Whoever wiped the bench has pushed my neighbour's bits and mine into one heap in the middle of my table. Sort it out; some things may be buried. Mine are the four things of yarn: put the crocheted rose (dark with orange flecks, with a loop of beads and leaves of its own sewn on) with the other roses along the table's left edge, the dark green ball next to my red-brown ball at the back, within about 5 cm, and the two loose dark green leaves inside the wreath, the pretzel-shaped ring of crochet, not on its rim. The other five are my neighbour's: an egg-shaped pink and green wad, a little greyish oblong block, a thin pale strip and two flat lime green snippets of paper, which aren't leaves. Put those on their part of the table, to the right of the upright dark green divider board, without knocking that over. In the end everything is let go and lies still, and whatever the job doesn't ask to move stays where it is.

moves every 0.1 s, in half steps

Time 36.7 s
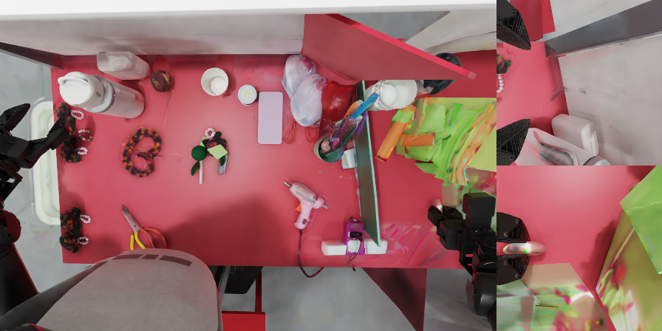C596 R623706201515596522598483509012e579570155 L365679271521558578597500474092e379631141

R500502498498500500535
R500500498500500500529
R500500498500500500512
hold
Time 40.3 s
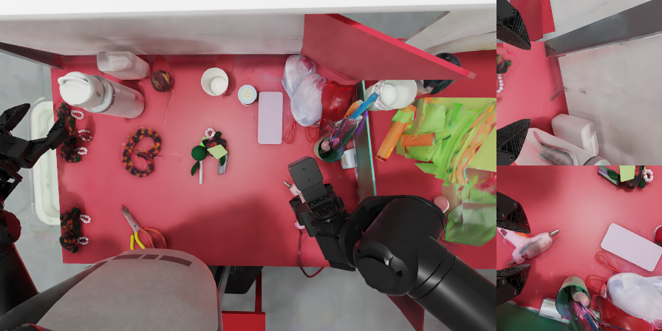C596 R526674216498600509590498544044e581563174 L365679271521558578597500474092e379631141

R433518525496490501500
R432518529498490500500
R432518527498490498500
R431518525496490499505
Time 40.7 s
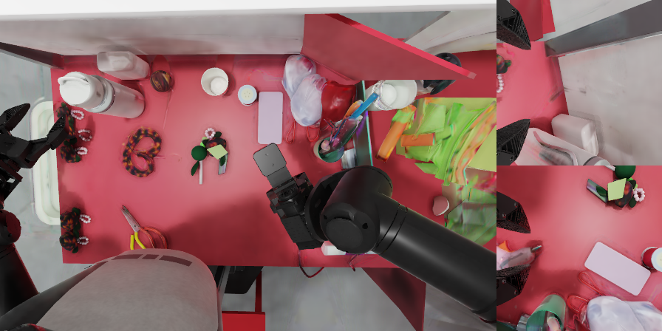C596 R512678222498600507587498550044e579575191 L365679271521558578597500474092e379631141

R431518525496490501505
R434518527498490500500
R434518527498490498500e459566561
R434518527498490498500e452566558
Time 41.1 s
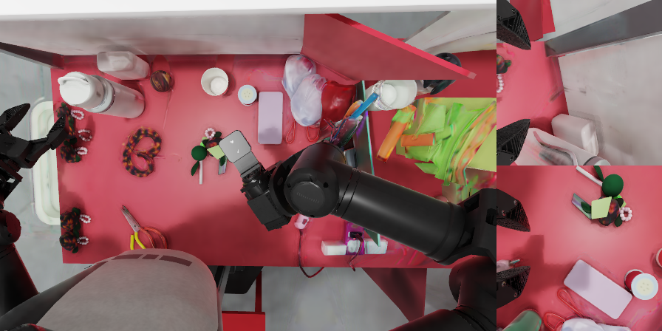C596 R501681226499600505583498556048e573585204 L365679271521558578597500474092e379631141

R429518525496492501500
R433518525496492501500
R434518527498490498500
R435518524498490498500
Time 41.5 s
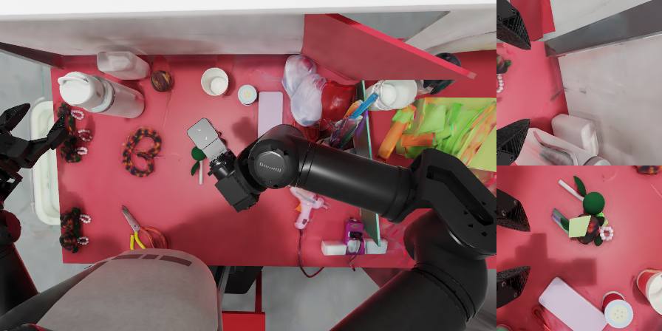C596 R487684232499600503579499561048e562595216 L365679271521558578597500474092e379631141

R439516524498490498500
R449514522498492498500
R457512518498494498500
R466510515498496498500
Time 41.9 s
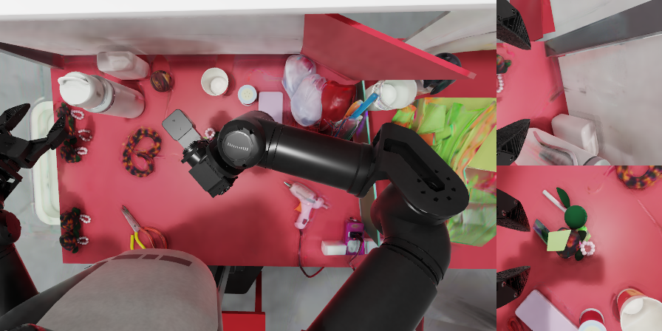C596 R475687236500600501576500566048e550600225 L365679271521558578597500474092e379631141

R474508511498496500500
R483506507
R487504507500498500500
R487504505e483488519
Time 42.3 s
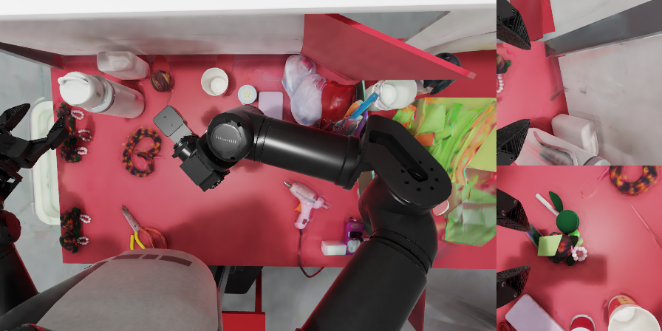C596 R472688237499600500574500567048e546601227 L365679271521558578597500474092e379631141

R487504505500496498500e484486521
R491504508
R491504506
R493504503
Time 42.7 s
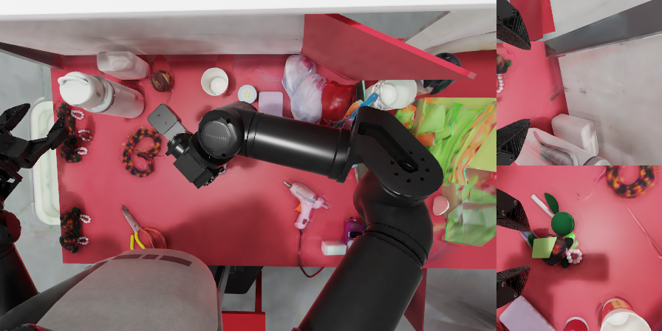C596 R469689239500600500573500568048e543600231 L365679271521558578597500474092e379631141

R490502502
R492502501
R496502501e494490509
Re498490509
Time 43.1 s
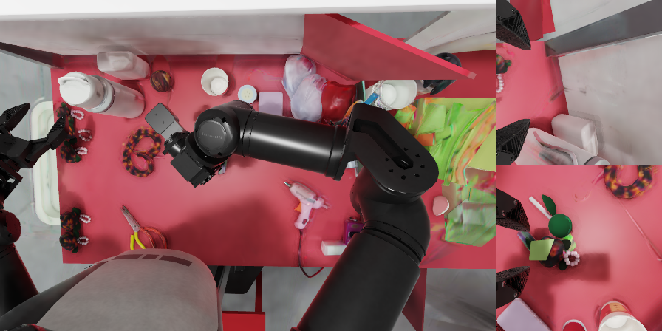C596 R468689239500600500573500568048e542599232 L365679271521558578597500474092e379631141

hold
hold
hold
R500530500495496505500
R504560497492494510500
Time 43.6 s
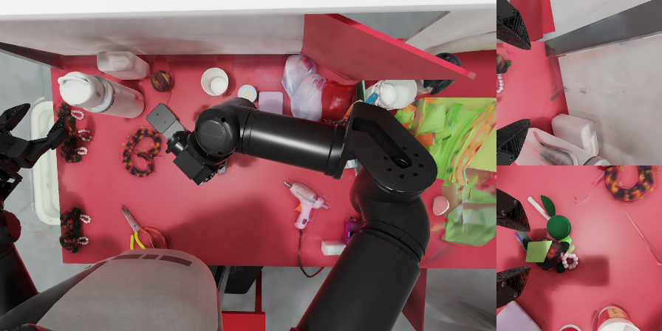C596 R467691239498600499572502569048e542599232 L365679271521558578597500474092e379631141

R512564498491496506500
R507542497494498503500
R500528500
R500518498
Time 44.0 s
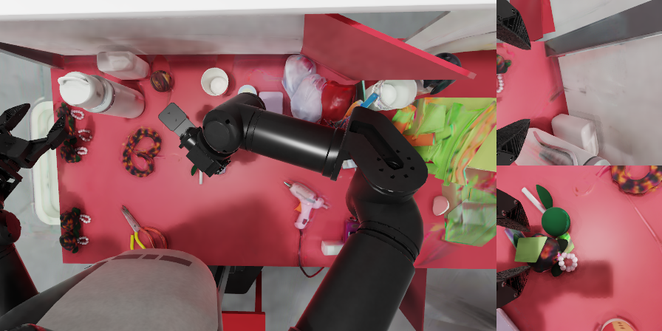C596 R468701239495600495570507571048e541602230 L365679271521558578597500474092e379631141

R502512498
R502506500500502498460
R500504500500502498460
R500502500500500500460
